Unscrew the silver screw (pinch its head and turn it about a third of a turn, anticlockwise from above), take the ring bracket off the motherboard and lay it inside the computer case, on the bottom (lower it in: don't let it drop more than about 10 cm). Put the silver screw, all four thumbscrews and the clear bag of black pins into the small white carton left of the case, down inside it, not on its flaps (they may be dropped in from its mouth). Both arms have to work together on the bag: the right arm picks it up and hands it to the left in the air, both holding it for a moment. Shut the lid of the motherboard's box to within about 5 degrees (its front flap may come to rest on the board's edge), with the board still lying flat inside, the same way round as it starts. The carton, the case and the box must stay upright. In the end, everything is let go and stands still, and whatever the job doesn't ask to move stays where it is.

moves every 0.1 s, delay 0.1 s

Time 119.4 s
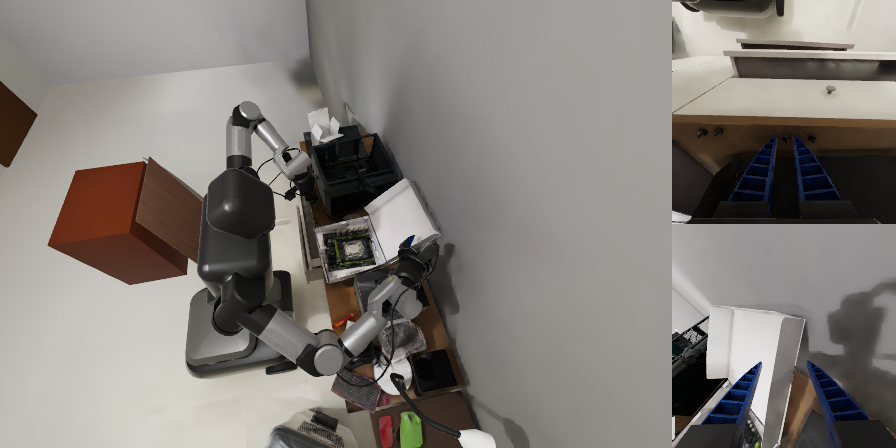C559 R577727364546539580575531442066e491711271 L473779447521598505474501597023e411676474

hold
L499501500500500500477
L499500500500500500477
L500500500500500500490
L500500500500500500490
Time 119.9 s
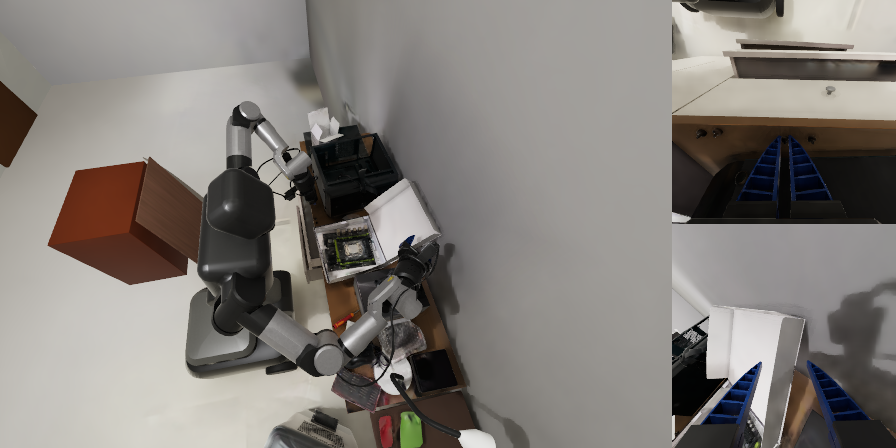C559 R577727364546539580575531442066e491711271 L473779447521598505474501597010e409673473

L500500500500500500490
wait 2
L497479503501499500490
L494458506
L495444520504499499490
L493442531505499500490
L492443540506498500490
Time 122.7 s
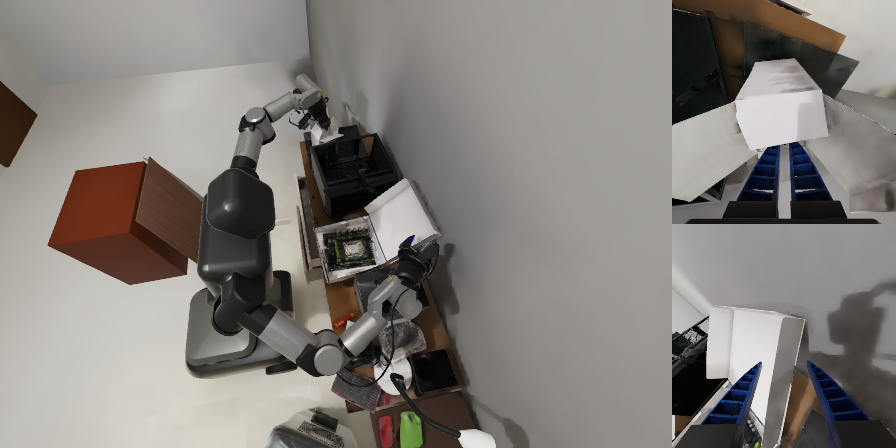C559 R577727364546539580575531442066e491711271 L486740536522594526452488587010e423684475

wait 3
L500500500501500499515
L500500500501500500515
L498501501500500501511
hold
hold
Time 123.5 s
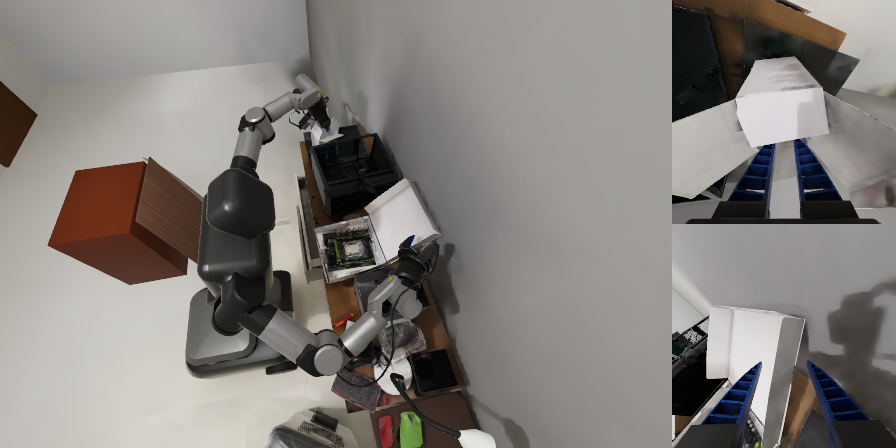C559 R577727364546539580575531442066e491711271 L487739536522594526452488587024e423684475

hold
hold
L496482495501499500500
L493464489
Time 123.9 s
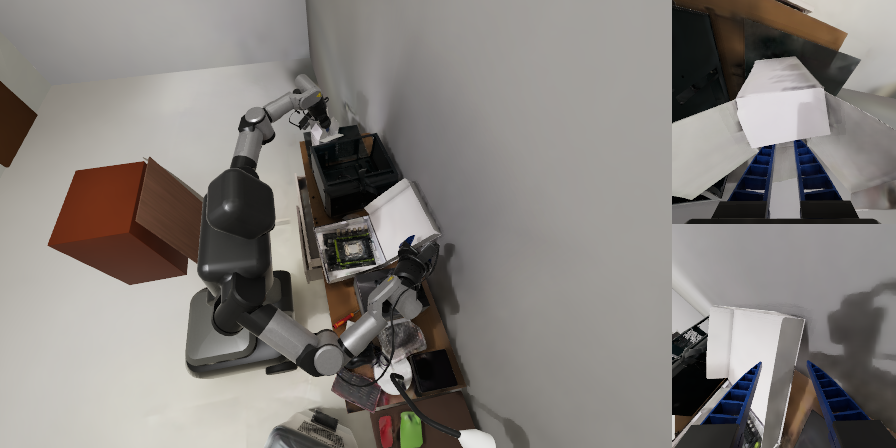C559 R577727364546539580575531442066e491711271 L486738535522594526451487586024e420680474

L488458472501498499500
L486463457500496499500e459450489
L478479448500495504500
L477490443498493506500
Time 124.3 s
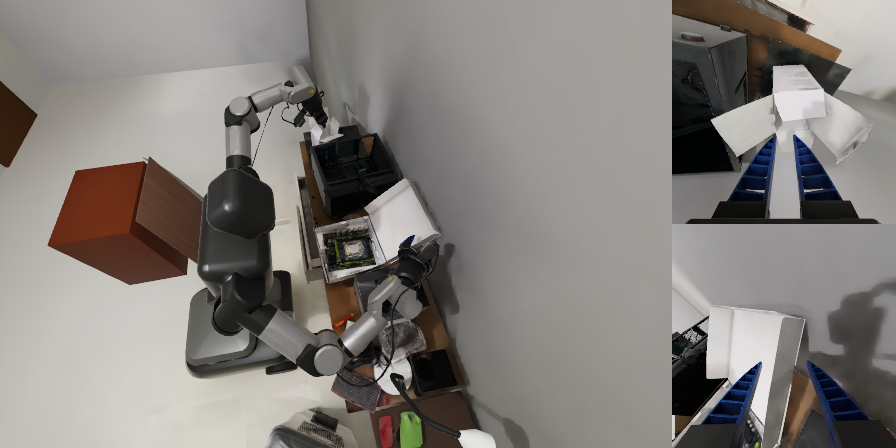C559 R577727364546539580575531442066e491711271 L482724522522594527446489584024e410668472

L479498439496493507500
L481501439496492507500e491461476
L484504438496492506500e496462475
L484508439497492507500
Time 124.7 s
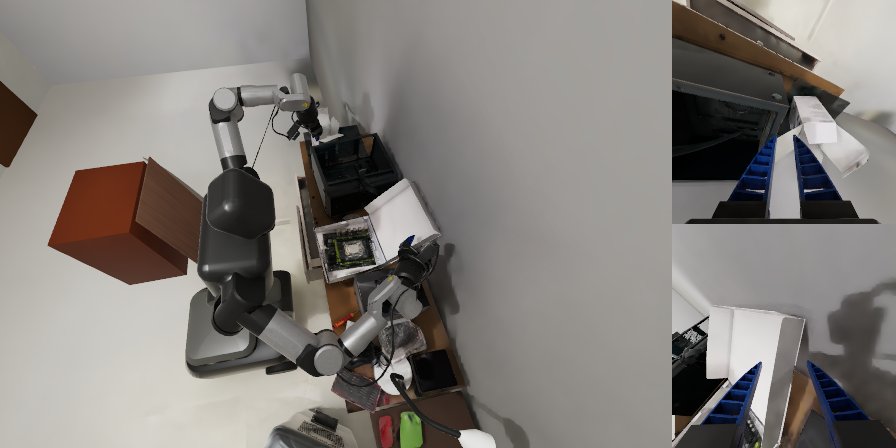C559 R577727364546539580575531442066e491711271 L474723496511597523437489577024e403654464

L487512438497492505500
L490513437497493504500
L495517438497494502500e509482485
L499521440497494501500e514482486
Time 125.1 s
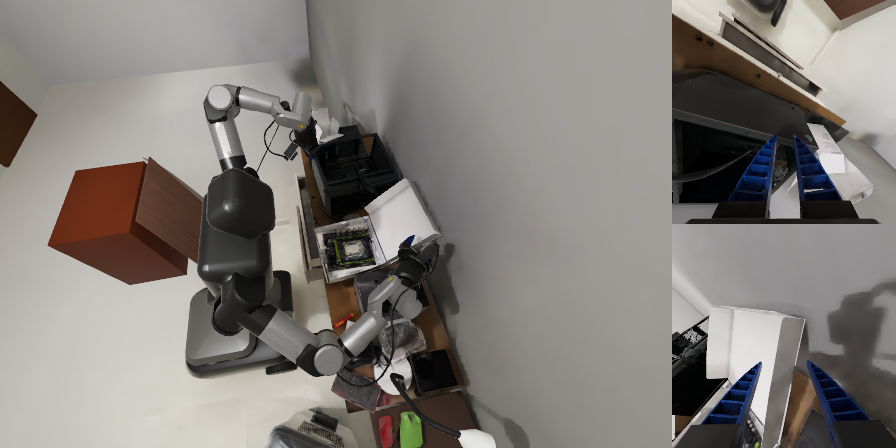C559 R577727364546539580575531442066e491711271 L469728471502598519428489568024e404646459

L500527443497495500500
L504531443497497499500
L506535446497497499500
L507537448497498499500
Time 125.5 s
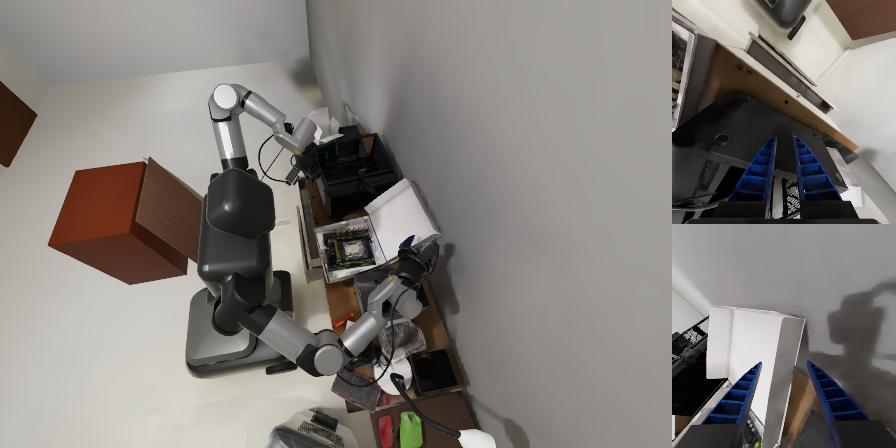C559 R577727364546539580575531442066e491711271 L471741444503599514421494561024e415640453

L507541451497498499500e550493481
L507543452497498499500e557496474
L505546456497499500500
L504547461497500501500
